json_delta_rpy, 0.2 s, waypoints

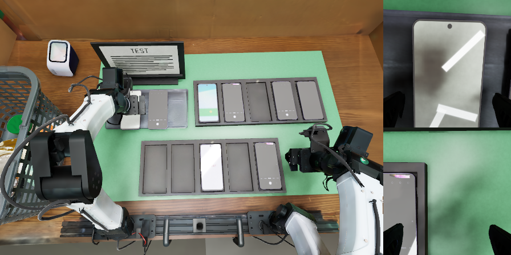R 200 -331 94, 33 1 -94, 0 -100 0, 89. L 415 255 39, 33 1 -94, 1 -100 -1, 93. Camera 66 32 791, 33 -1 -94, -3 -100 0

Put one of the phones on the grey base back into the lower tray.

{"right": {"position": {"x": 0.1, "y": 0.0, "z": 0.0}}, "left": {"position": {"x": -0.6, "y": -0.5, "z": -6.8}, "rotation": {"roll": -0.3, "pitch": 0.0, "yaw": -0.4}, "grip": 0.99}}
